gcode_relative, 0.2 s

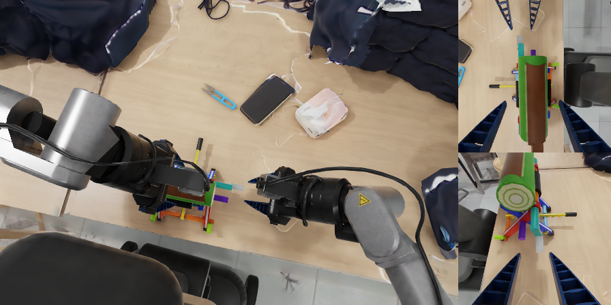R 278 -151 150, -5 74 -67, 100 6 0, 41. L 243 9 240, 2 -34 -94, -100 -6 0, 75. Camera 189 -120 911, 21 6 -98, 26 -97 0

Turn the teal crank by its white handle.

T1 G91 G1 X1.1 Y1.9 Z-1.6 A0.0 B0.0 C0.0 S29.9
T2 G91 G1 X0.0 Y0.0 Z0.0 A0.0 B0.0 C0.0 S76.4
